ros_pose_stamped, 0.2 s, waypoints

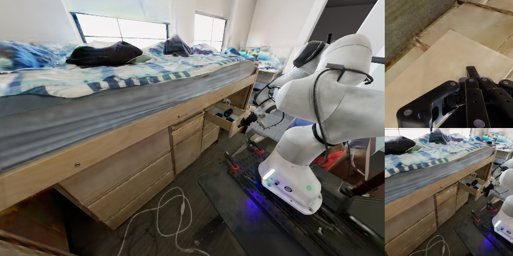R 450 -357 -501, 40 55 -73, 13 76 64, 0. Camera -48 488 111, 66 -46 -59, -54 -84 4
pose: {position: {x: 0.4503, y: -0.3570, z: -0.5009}, orientation: {x: 0.130, y: 0.922, z: 0.320, w: 0.173}}
gripper: {position: 0.0000}

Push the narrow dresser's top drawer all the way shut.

pose: {position: {x: 0.5230, y: -0.3413, z: -0.4951}, orientation: {x: 0.224, y: 0.872, z: 0.374, w: 0.222}}
gripper: {position: 0.0002}
